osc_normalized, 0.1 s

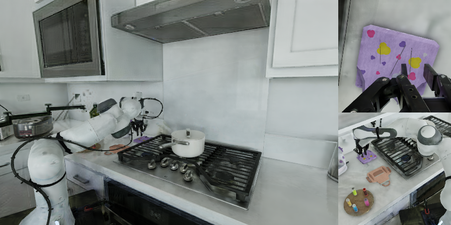R 462 -598 52, -1 0 -100, 78 63 -1, 28. Camera -811 -56 465, 82 -54 -17, -55 -84 -1

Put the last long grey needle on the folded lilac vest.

[-0.004, -0.002, 0.003, 0.000, 0.000, 0.000, 0.35]
